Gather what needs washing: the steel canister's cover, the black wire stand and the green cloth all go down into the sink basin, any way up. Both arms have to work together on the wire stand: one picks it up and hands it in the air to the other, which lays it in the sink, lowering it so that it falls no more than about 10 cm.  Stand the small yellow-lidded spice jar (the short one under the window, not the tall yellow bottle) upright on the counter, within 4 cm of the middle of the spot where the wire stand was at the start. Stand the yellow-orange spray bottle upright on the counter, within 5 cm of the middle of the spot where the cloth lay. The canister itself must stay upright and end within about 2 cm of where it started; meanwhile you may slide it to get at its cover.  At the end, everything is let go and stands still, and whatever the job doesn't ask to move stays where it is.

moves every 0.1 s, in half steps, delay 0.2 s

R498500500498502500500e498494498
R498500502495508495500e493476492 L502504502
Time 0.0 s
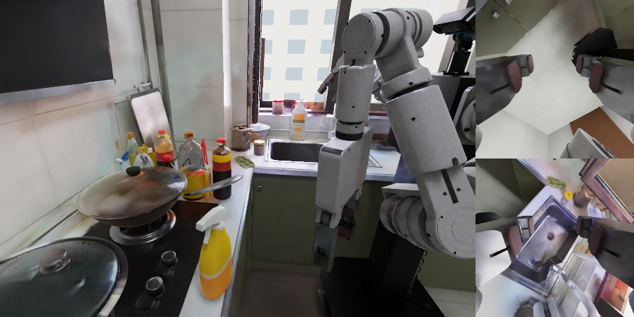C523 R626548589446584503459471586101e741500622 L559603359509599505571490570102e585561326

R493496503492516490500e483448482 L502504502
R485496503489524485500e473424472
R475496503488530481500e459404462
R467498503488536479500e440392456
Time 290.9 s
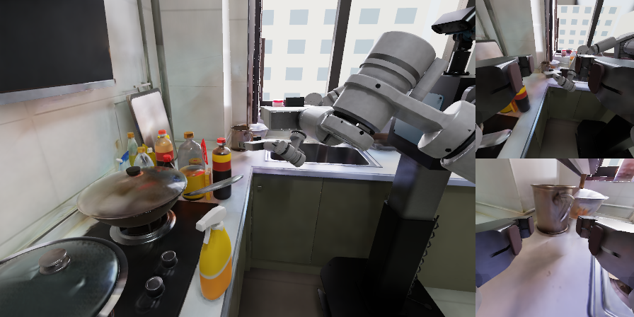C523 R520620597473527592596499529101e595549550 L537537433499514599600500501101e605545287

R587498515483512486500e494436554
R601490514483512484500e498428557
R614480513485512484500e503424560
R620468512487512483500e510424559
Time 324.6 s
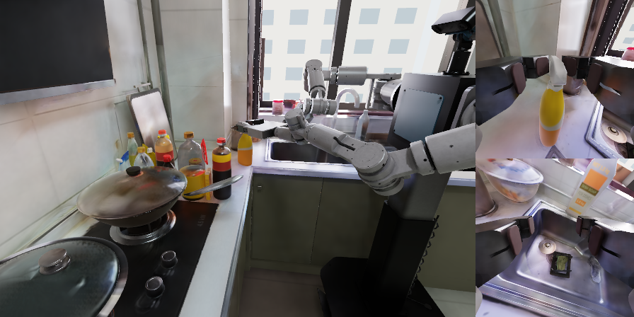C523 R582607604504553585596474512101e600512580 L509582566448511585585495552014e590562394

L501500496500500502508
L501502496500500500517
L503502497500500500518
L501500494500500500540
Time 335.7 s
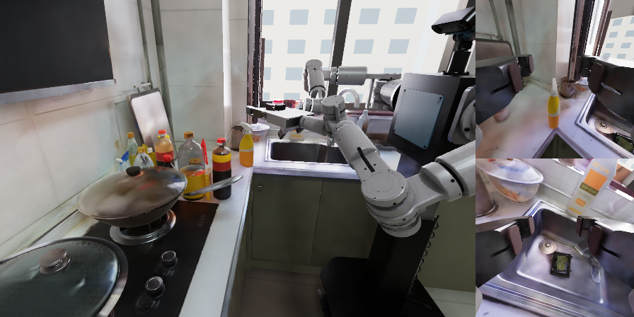C523 R582607604504553585596474512101e600512580 L526555536447500585585501553101e581566361

hold
hold
hold
hold
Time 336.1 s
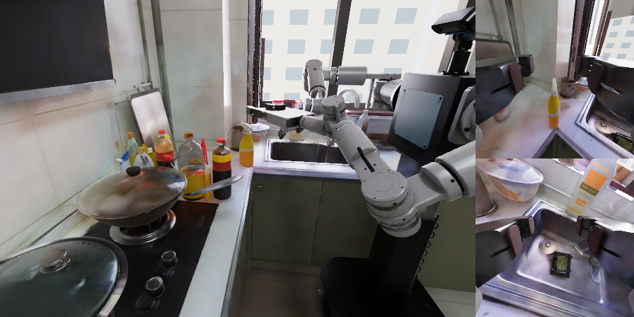C523 R582607604504553585596474512101e600512580 L526555536447500585585501553101e581566361

hold
hold
hold
hold
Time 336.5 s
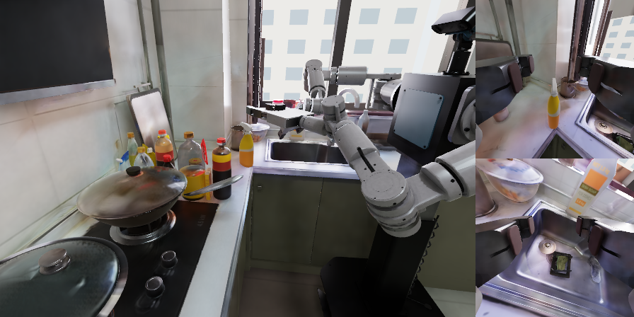C523 R582607604504553585596474512101e600512580 L526555536447500585585501553101e581566361

hold
hold
hold
hold
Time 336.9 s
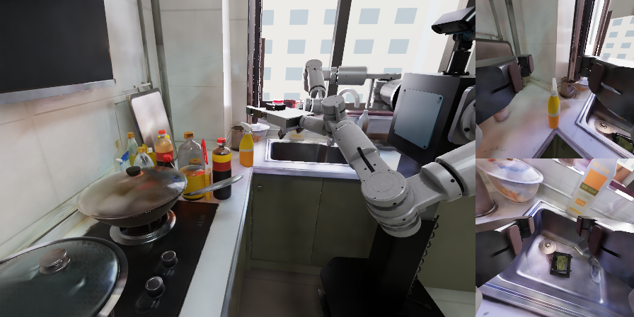C523 R582607604504553585596474512101e600512580 L526555536447500585585501553101e581566361

hold
hold
hold
hold
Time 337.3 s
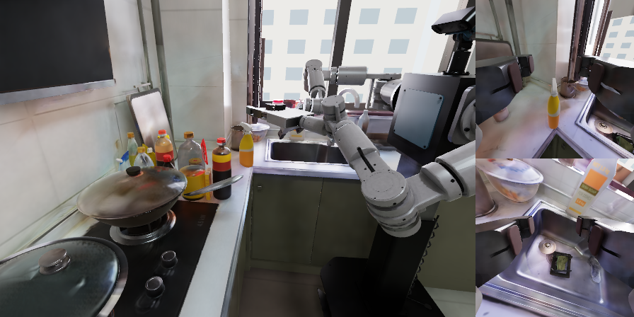C523 R582607604504553585596474512101e600512580 L526555536447500585585501553102e581566361

hold
hold
hold
hold
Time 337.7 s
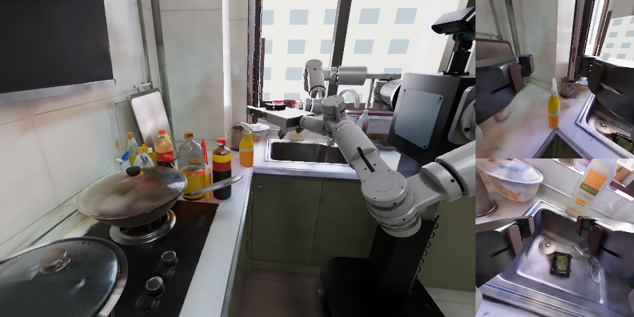C523 R582607604504553585596474512101e600512580 L526555536447500585585501553101e581566361

hold
hold
hold
hold
hold
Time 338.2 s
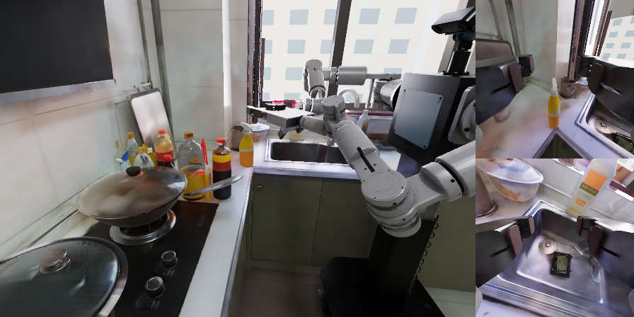C523 R582607604504553585596474512101e600512580 L526555536447500585585501553101e581566361

hold
hold
hold
hold
